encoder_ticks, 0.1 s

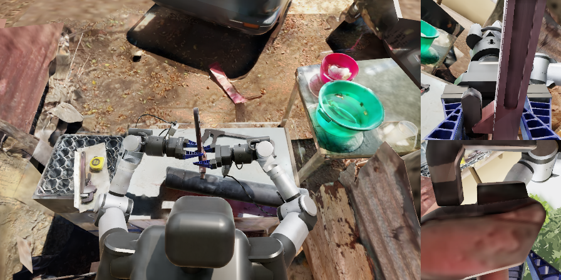R joints -47 -45 29 -85 -134 64 42, 387 23 311, -10 98 -16, -87 -1 50, 79. L joints -43 34 -9 -81 122 75 129, 413 0 337, -1 -100 1, -85 2 53, 56. Camera 23 -49 1208, 45 1 -89, 3 -100 0
1515,1538,2376,1077,520,2778,2528,79,1560,2436,1950,1121,3431,2900,3515,56

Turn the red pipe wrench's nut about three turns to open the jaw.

1525,1519,2357,1085,504,2806,2514,78,1564,2438,1951,1122,3428,2896,3515,40
